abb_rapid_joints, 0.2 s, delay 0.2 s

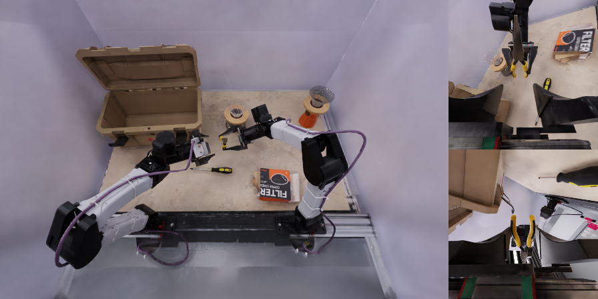R joints 23 108 71 -22 -56 97, 310 5 151, -8 88 -47, -86 -30 -41, 55. L joints -30 62 33 13 33 35, 269 64 192, 43 -87 -24, -86 -30 -42, 70. Camera -110 11 854, 48 -1 -88, 0 -100 1
T_ROB_R: MoveAbsJ [23.3,107.9,70.8,-22.4,-56.2,96.7], vmax, fine, tool0;
T_ROB_R: g_MoveTo 55.2;
T_ROB_L: MoveAbsJ [-29.7,62.5,33.1,13.5,33.3,34.6], vmax, fine, tool0;
T_ROB_L: g_MoveTo 69.7;

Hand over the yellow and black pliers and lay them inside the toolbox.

T_ROB_R: g_MoveTo 14.7;
T_ROB_L: MoveAbsJ [-38.2,69.4,41.4,12.8,23.5,32.0], vmax, fine, tool0;
T_ROB_L: g_MoveTo 70.2;
